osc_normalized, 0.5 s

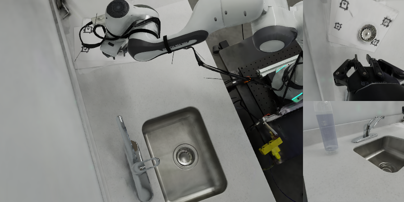R 693 -356 104, 9 -7 -99, -100 2 -9, 41. Camera 762 191 1193, -11 -27 -96, -93 38 0

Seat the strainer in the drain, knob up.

[-0.134, -0.308, -0.073, -0.016, 0.043, 0.006, 0.19]
